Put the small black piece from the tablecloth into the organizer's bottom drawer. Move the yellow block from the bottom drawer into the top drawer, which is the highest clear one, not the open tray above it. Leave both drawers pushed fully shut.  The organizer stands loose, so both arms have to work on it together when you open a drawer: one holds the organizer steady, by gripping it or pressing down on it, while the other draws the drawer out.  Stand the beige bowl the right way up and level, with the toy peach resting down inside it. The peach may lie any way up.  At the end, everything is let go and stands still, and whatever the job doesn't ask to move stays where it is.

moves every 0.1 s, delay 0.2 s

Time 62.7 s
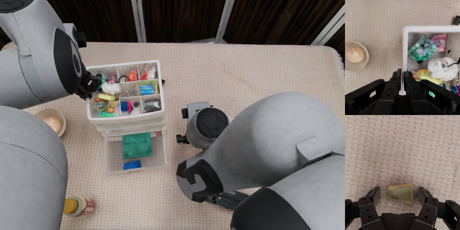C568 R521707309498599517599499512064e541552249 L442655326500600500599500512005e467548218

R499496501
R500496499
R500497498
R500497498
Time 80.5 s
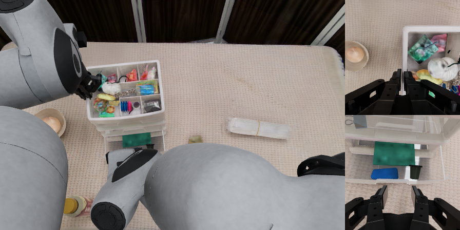C568 R475697290503587550599491511040e533549237 L442655326500600500599500512005e467548218

R487513531505499507500
R489513524502499505500
R491513521
R494512518
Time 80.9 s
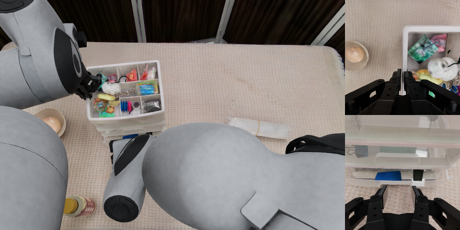C568 R473697301495581558599497512040e531551242 L442655326500600500599500512005e467548218

R496513517
R497513513
R497513509497499500500
R498513507497499500500
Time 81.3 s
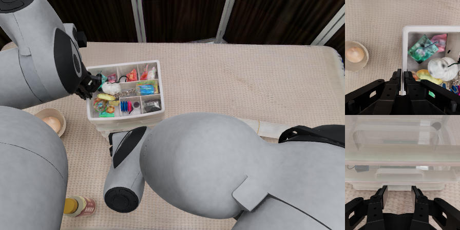C568 R471697308494579561599499511040e529553244 L442655326500600500599500512005e467548217

R498512506497499500500
R499510498497499500500
R500508490497499500500
R502499479497499500500
R503490469497499500500
R504476467497499500500
R506463468497500500500
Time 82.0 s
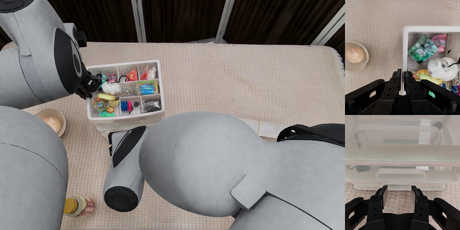C568 R470697307493579561599500512040e530553244 L442655327500600501599500512005e467548217

R507453477
R508449483497499499500
R508454487497498499500
R508461487497497499500
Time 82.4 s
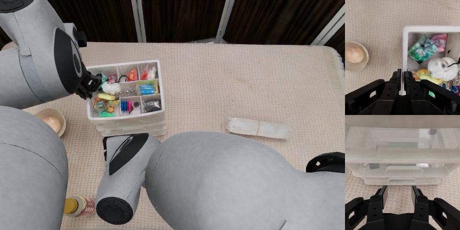C568 R469687302494579561599500510040e535548236 L442655327500600501599500512005e467548217

R507477487496497499500
R506491487496497500500
R505502487495497500500
R504507488495498500500
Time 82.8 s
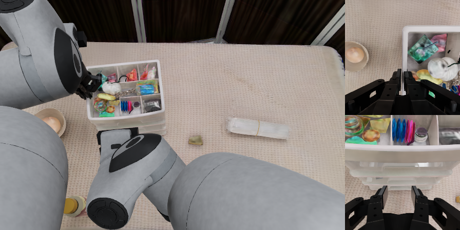C568 R470674302494578562599500510040e543544227 L442655327500600501599500512005e467548217

R503508489495498499500
R502507490495498500500
R501505493496498500500
R501503496
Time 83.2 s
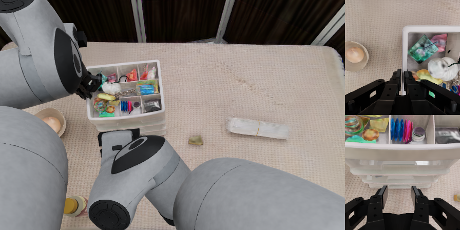C568 R471674300494579561599499511040e544543225 L442655326500600500599500512005e467548217

R501501499
hold
hold
hold
